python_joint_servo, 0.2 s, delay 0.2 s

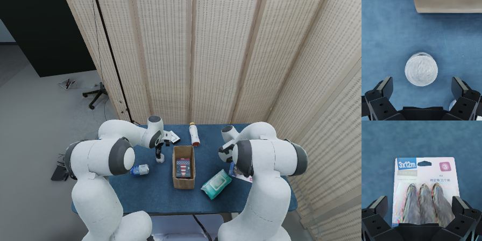R joints -1 18 -7 -132 -39 134 91, 465 -393 65, -20 -46 -87, -92 38 1, 84. L joints 25 17 -33 -131 16 144 24, 526 171 101, 0 0 -100, -100 -2 0, 77. Camera -126 15 1085, 70 1 -72, 2 -100 0
right.servo_j([-0.011, 0.318, -0.117, -2.299, -0.674, 2.338, 1.597])
right.gripper.move(0.084)
left.servo_j([0.442, 0.289, -0.578, -2.281, 0.274, 2.513, 0.419])
left.gripper.move(0.077)

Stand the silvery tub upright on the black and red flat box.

right.gripper.move(0.085)
left.servo_j([0.435, 0.316, -0.559, -2.268, 0.297, 2.524, 0.414])
left.gripper.move(0.078)
